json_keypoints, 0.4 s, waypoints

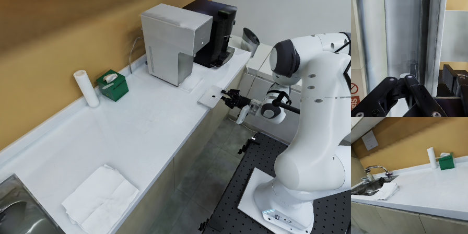R 436 -396 13, 100 4 0, 0 0 100, 40. Camera 219 390 738, 37 -51 -78, -81 -58 0
{"arm": {"points": [315.6, -400.5, 13.5, 435.4, -396.0, -16.7, 435.6, -396.0, 42.9]}}

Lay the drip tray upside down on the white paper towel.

{"arm": {"points": [319.2, -400.6, 15.2, 439.1, -397.1, 4.9, 439.2, -397.1, 24.9]}}
